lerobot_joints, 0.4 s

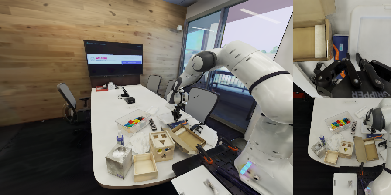R joints 7 53 -13 -101 16 151 75, 625 -80 90, -3 -3 -100, 100 -3 -3, 23. Camera -106 577 656, 86 -39 -34, -41 -91 2
{"j1.pos": 6.7, "j2.pos": 53.2, "j3.pos": -13.4, "j4.pos": -101.1, "j5.pos": 15.6, "j6.pos": 150.7, "j7.pos": 74.8, "grip.pos": 26}

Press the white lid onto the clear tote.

{"j1.pos": 11.4, "j2.pos": 40.6, "j3.pos": -14.6, "j4.pos": -106.8, "j5.pos": 13.4, "j6.pos": 143.4, "j7.pos": 76.7, "grip.pos": 13}
